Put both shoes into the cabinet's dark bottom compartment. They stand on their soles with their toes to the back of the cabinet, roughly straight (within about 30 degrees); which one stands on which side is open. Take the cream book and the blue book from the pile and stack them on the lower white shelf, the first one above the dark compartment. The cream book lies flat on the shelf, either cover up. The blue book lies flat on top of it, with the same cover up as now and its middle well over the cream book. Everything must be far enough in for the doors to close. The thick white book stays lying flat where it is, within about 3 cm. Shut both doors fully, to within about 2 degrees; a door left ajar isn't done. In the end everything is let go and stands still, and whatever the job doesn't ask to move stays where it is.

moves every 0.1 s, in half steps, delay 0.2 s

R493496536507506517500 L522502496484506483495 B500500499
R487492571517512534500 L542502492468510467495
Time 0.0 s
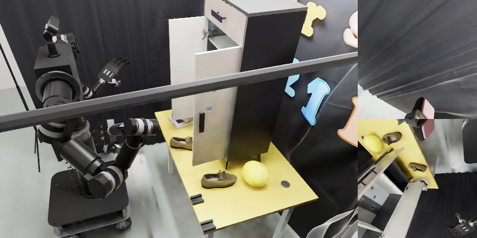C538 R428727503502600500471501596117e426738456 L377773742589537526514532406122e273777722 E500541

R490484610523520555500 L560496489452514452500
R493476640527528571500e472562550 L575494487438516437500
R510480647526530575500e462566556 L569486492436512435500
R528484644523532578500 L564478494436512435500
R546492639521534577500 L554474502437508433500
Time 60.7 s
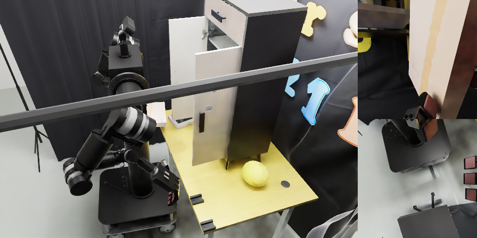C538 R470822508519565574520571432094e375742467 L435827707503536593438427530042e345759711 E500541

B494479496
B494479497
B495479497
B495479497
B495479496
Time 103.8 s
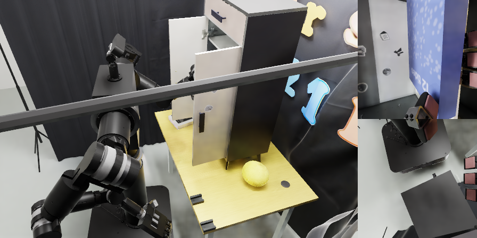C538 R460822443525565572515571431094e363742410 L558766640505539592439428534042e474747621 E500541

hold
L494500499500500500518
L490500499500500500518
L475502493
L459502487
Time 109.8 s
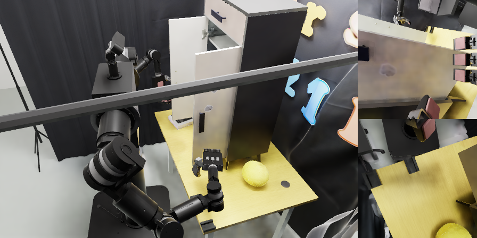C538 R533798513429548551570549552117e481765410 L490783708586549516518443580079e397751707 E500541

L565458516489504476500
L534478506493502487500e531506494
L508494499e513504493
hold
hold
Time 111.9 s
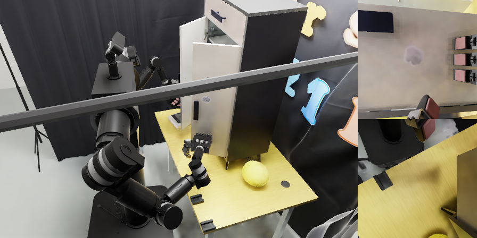C538 R522799550438549561577549540117e476768431 L513772683581533549474445580079e410769680 E500541

R501498548500508500500 L531496457500474500500
R505498549500508500500 L535498460500474502500
R509498547502508500500 L539496462502474502500
R511498548502506500500 L540496466502474502500
R513498548500506500500 L542496471500474502500
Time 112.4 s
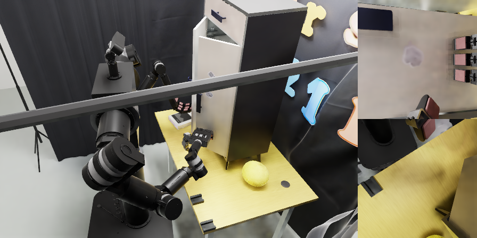C538 R523799563443549566581549533117e475767442 L521772672563534569455444569079e422773664 E500541

R515498546500508500500e494486550 L543496473500474502500
R519498544500508500500e497484548 L545496477500476502500
R519498544500508500500 L546496481500476500500
R520498536500508500500 L542498485500476500500
R520498533500506500500 L538498488500480502500
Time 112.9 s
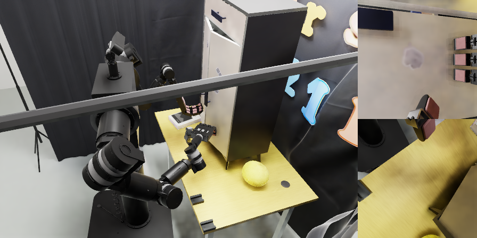C538 R528799575448549570583549527117e475764454 L533772666542535584439442555079e437771649 E500541

R515498524500504500500 L529496493500486502500
R510498515 L521496496500490500500
R511498509500502500500 L512498497500494500500
R509498507 L506500499
R506500503e517494494
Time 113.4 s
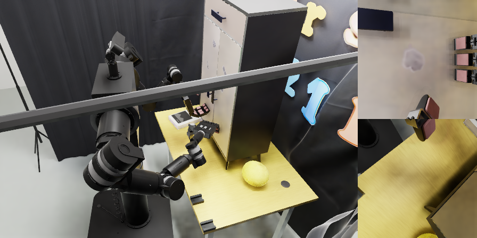C538 R532799582451549572584549524117e477760461 L540772664528536589432442544079e446768642 E500541

Re513498491
R502500496
hold
R463500488 L463508490497498510500
R426500477 L424518477494498517500
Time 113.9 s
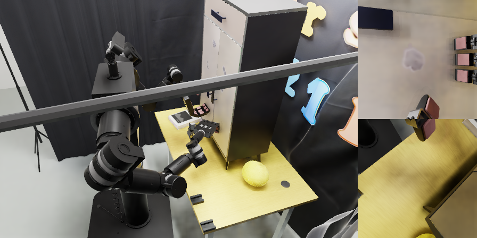C538 R532799583451549572584549524117e477760461 L541772665527536589432442544079e446768641 E500541

R417502472 L416520474494500517500
R414502474 L416522474496500520500
R452502484 L454512484499500510500
R490500497 L492502497e492500485
Le497498488
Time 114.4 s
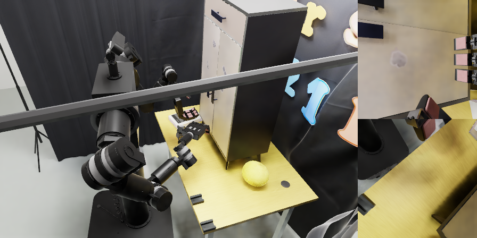C538 R514799578451549572584549524117e462768457 L522776659520543588441434546079e442770639 E500541

hold
hold
hold
hold
hold
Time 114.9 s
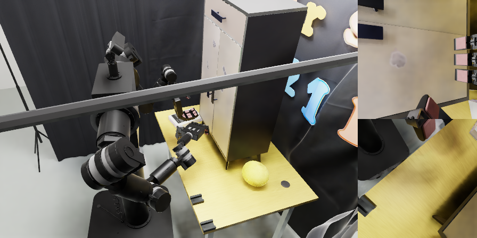C538 R514799577451549572584549523117e460769457 L522777659521543588441434546079e441770638 E500541

hold
hold
hold
hold
hold
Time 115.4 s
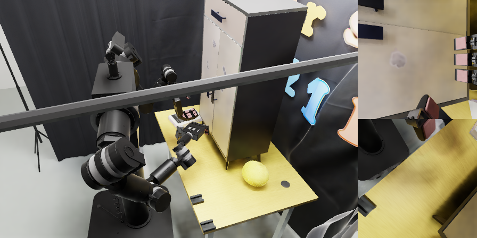C538 R514799577451549572584549523117e460769457 L522777659521543588441434546079e441770638 E500541

hold
hold
hold
hold
hold
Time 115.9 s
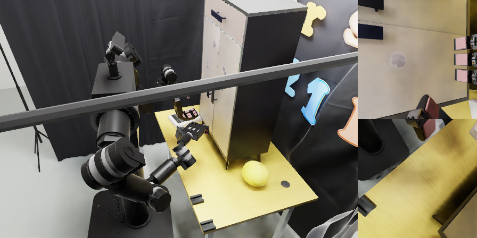C538 R514799577451549572584549523117e460769457 L522777659521543588441434546079e441770638 E500541

done
